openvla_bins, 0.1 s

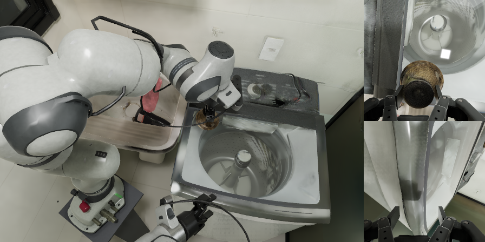R 107 297 844, 70 -24 68, 10 -90 -42, 72. L 104 -32 926, 2 45 89, -5 89 -45, 59. Camera 1282, 0 -54 -84

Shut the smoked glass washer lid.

128 123 122 126 126 129 226 130 130 130 128 128 128 54
